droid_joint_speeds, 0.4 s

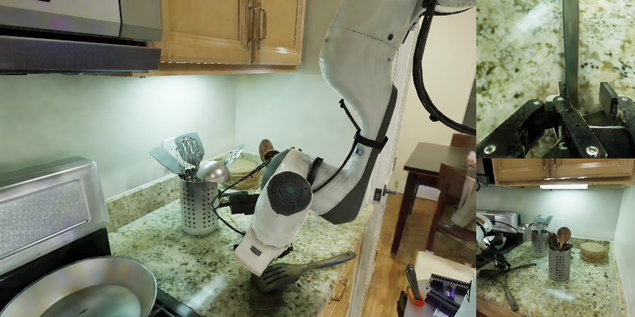R joints 7 15 8 -146 -93 149 -35, 452 63 31, 41 -40 -82, -68 -73 2, 39. Camera 131 558 495, 59 -75 -32, -78 -62 1

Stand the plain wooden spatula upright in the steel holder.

[0.00, 0.07, 0.00, 0.03, -0.07, -0.01, 0.08, 0.56]
